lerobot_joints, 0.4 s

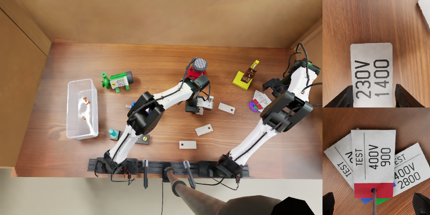R joints -36 136 122 -77 0 20, 367 -521 90, 0 2 -100, -85 -53 0, 79. L joints -48 134 106 -53 14 49, 302 -135 43, -7 -29 -95, -99 12 4, 39. Camera -37 23 930, 36 2 -93, 4 -100 -1
{"right_j1.pos": -36.0, "right_j2.pos": 135.7, "right_j3.pos": 122.1, "right_j4.pos": -77.0, "right_j5.pos": -0.3, "right_j6.pos": 20.1, "right_grip.pos": 84, "left_j1.pos": -47.9, "left_j2.pos": 133.8, "left_j3.pos": 105.8, "left_j4.pos": -52.5, "left_j5.pos": 13.8, "left_j6.pos": 48.6, "left_grip.pos": 42}

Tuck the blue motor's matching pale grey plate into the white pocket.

{"right_j1.pos": -36.0, "right_j2.pos": 135.7, "right_j3.pos": 122.1, "right_j4.pos": -77.0, "right_j5.pos": -0.3, "right_j6.pos": 20.1, "right_grip.pos": 84, "left_j1.pos": -42.2, "left_j2.pos": 121.8, "left_j3.pos": 95.7, "left_j4.pos": -53.3, "left_j5.pos": 15.4, "left_j6.pos": 55.5, "left_grip.pos": 31}
